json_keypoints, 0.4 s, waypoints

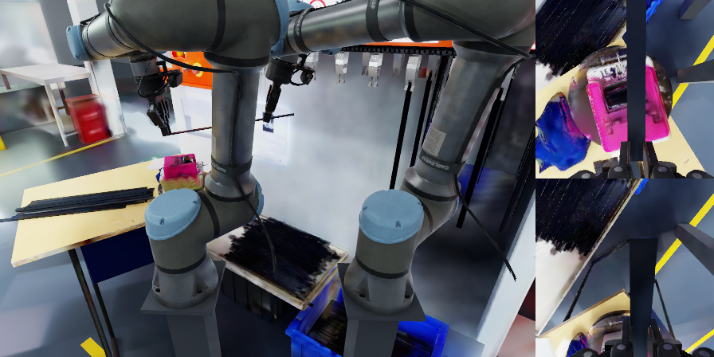R 402 46 289, -1 29 -96, -100 -4 0, 15. L 388 363 252, 1 -14 -99, -100 -4 0, 14. Camera -552 -14 577, 88 6 -46, 5 -100 -2
{"right": {"points": [402.9, 11.6, 403.7, 419.3, 46.5, 288.8, 384.6, 45.3, 288.7]}, "left": {"points": [386.5, 380.0, 370.4, 370.6, 362.5, 251.5, 404.5, 363.9, 251.6]}}

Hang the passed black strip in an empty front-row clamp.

{"right": {"points": [402.7, 11.5, 404.0, 411.7, 46.2, 289.0, 391.7, 45.5, 288.9]}, "left": {"points": [386.3, 380.2, 370.4, 363.9, 362.4, 251.5, 411.0, 364.3, 251.6]}}
